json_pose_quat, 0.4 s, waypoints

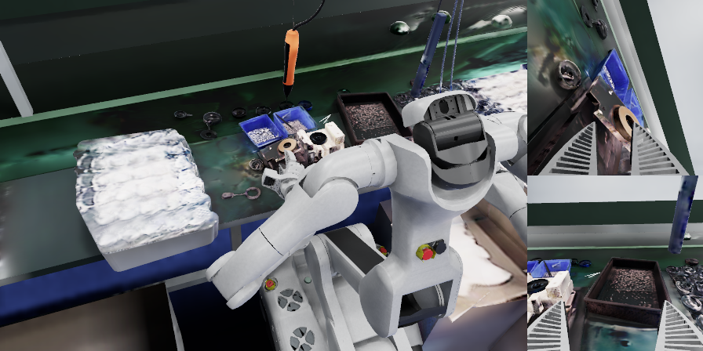R 356 -251 175, 93 1 -36, 0 -100 -3, 119. L 477 128 81, 93 -22 -29, 20 -38 90, 45. Camera -528 529 1081, 67 -22 -71, -31 -95 0
{"right": {"position": [0.356, -0.251, 0.175], "rotation": [0.011, -0.825, 0.007, -0.565], "gripper": 0.119}, "left": {"position": [0.477, 0.128, 0.081], "rotation": [0.398, 0.703, 0.389, 0.442], "gripper": 0.045}}

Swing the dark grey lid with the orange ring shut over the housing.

{"left": {"position": [0.477, 0.141, 0.078], "rotation": [0.416, 0.682, 0.442, 0.408], "gripper": 0.039}}
